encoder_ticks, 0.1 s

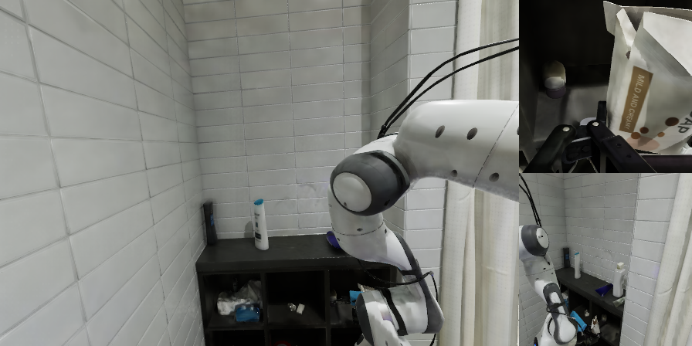R joints 12 72 -15 -114 -137 118 11, 527 -208 129, 69 -64 -35, -66 -75 5, 65. Camera 80 420 740, 89 -44 -13, -45 -89 -7
2185,2872,1879,752,494,3390,2176,65

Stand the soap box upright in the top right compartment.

2145,2972,1885,876,465,3393,2199,64
